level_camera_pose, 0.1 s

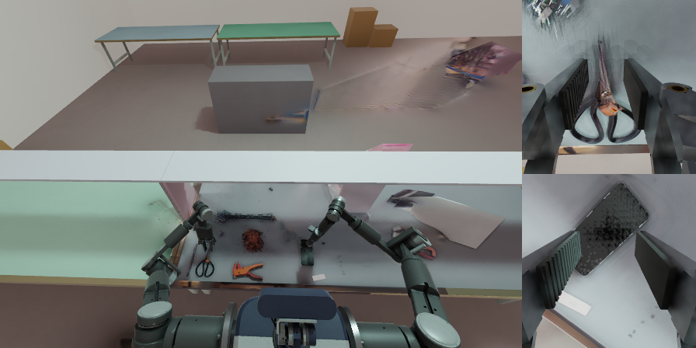R 248 1107 485, -10 99 10, 75 1 66, 45. L -345 1207 493, -1 96 -26, 100 0 -5, 31. Camera 1238, -2 74 67, 100 3 0
R562777371490599510575501566045 L414802373499596474600500495031

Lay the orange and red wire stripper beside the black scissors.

R562777371490599510575501566046 L418798371497597475598498482047
